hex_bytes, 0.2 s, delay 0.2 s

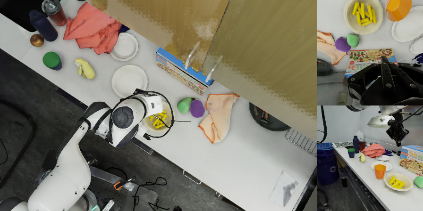R -25 1226 289, 25 88 40, -80 -5 60, 0. Camera 1460, 0 98 20, 100 0 0

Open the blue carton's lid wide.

78B8258A88337A7831FFF
